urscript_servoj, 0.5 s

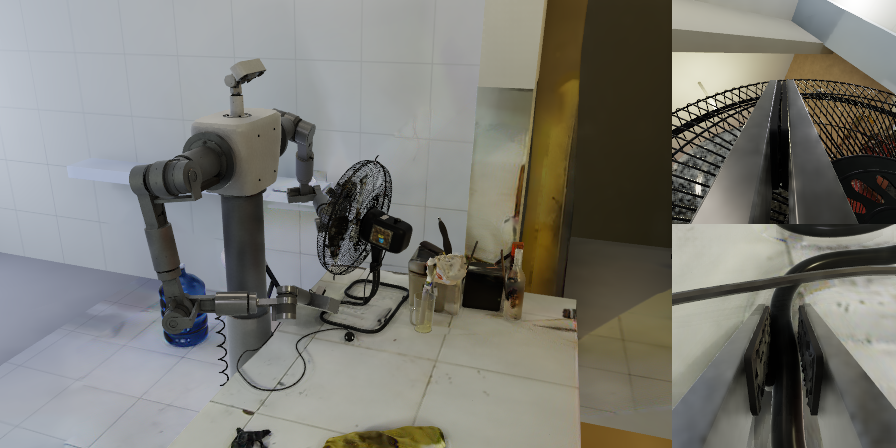R joints 100 -89 -113 -81 56 64 -72, 285 53 16, 13 82 -56, 99 -15 1, 14. L joints -72 -58 143 -120 6 -48 42, 285 171 415, 27 -70 66, -35 -71 -61, 0. Camera 941 -1678 998, -32 88 -34, 94 34 0
servoj([1.7368, -1.5616, -1.9795, -1.4201, 0.9775, 1.1157, -1.2490]) # right
rq_move(217) # right
servoj([-1.2623, -1.0037, 2.5041, -2.1002, 0.1093, -0.8445, 0.7259]) # left
rq_move(255) # left

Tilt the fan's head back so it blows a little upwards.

servoj([1.7389, -1.5589, -1.9858, -1.4216, 0.9846, 1.1345, -1.2480]) # right
rq_move(255) # right
servoj([-1.2410, -1.0081, 2.4871, -2.1108, 0.1374, -0.8403, 0.7080]) # left
